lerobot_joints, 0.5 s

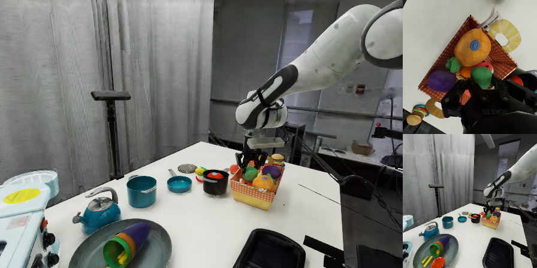R joints -18 36 -13 -97 10 131 7, 581 -332 106, -3 1 -100, 67 74 -1, 50. Camera 329 422 488, 54 -80 -27, -82 -57 5
{"j1.pos": -18.4, "j2.pos": 36.5, "j3.pos": -12.9, "j4.pos": -97.2, "j5.pos": 10.4, "j6.pos": 131.4, "j7.pos": 6.9, "grip.pos": 57}

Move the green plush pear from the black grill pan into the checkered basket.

{"j1.pos": -18.5, "j2.pos": 36.2, "j3.pos": -12.5, "j4.pos": -98.2, "j5.pos": 10.4, "j6.pos": 134.1, "j7.pos": 6.8, "grip.pos": 86}
